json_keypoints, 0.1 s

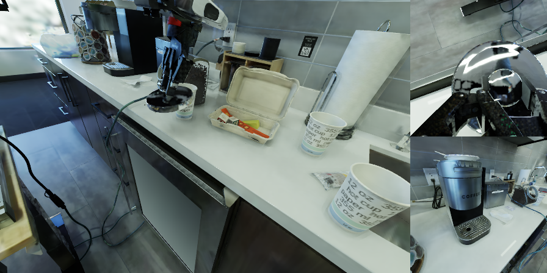R 468 -327 151, -26 12 -96, 33 94 3, 41. Camera 206 -686 302, 64 53 -56, 68 -73 9
{"arm": {"points": [499.0, -341.6, 266.4, 457.9, -356.3, 150.5, 478.1, -298.3, 152.2]}}

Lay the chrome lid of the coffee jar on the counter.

{"arm": {"points": [545.7, -388.6, 224.8, 496.0, -380.3, 115.4, 503.7, -360.2, 115.5]}}
